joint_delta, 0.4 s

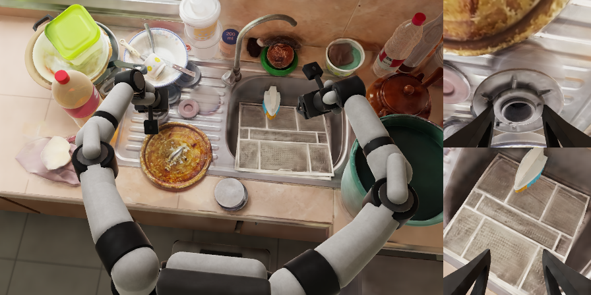R joints -77 43 -70 -73 77 57 -20, 518 -222 174, 23 29 -93, 45 -88 -16, 49. L joints -67 29 -72 -48 -66 -53 -26, 534 244 56, 17 2 -98, -12 99 0, 45. Camera 3 -10 1225, 33 2 -94, 8 -100 0

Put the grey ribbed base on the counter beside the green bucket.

R500500500500500500500501 L472546438388616560421489
